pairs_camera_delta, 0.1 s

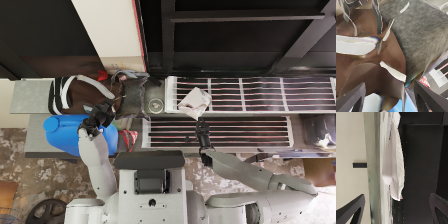R 170 49 1315, -20 -92 33, 1 -34 -94, 81. L -297 -8 1204, 21 -36 91, 82 58 4, 58. Camera 1580, 0 -33 -94

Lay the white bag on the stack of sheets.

R: position x=+4 y=+15 z=-13 rotation rx=+0.0 ry=+0.5 rz=-0.1 grip=+9 | L: position x=+0 y=+0 z=+0 grip=+32
